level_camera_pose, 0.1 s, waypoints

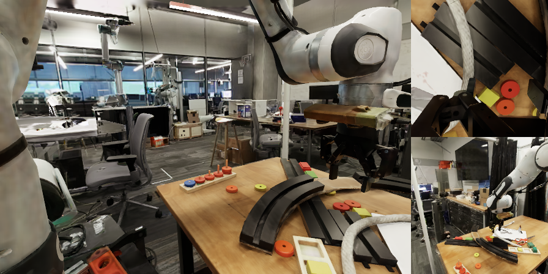R 317 205 427, -4 100 0, -43 -2 90, 62. Camera 305, -1 21 98, 100 3 0
R579551357496600500457498590062

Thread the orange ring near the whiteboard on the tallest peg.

R590555367498600499441500581062
